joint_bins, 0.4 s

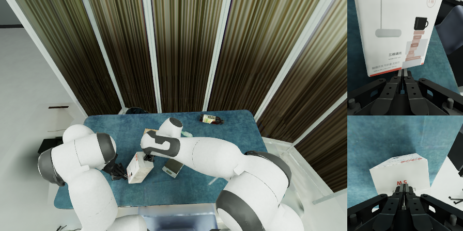R joints 35 5 8 -131 47 142 44, 375 189 218, -13 51 -85, -99 -15 7, 1. L joints 15 26 16 -135 -37 112 101, 329 339 38, -25 -70 -67, -95 4 31, 1. Camera -45 15 1099, 64 2 -77, 2 -100 -1

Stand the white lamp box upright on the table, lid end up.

127 128 128 128 128 128 128 1 129 127 128 127 128 128 129 1
